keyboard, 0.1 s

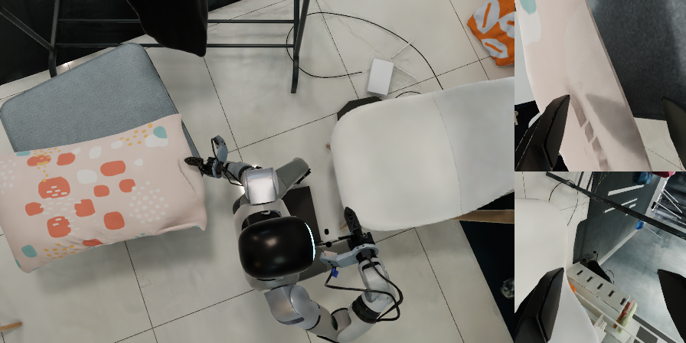R 240 1099 55, -18 54 82, -35 -81 46, 78. L -219 1421 258, -88 41 22, 40 91 -12, 77. Camera 1878, 0 99 16, 100 0 0

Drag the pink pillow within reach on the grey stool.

L> a1
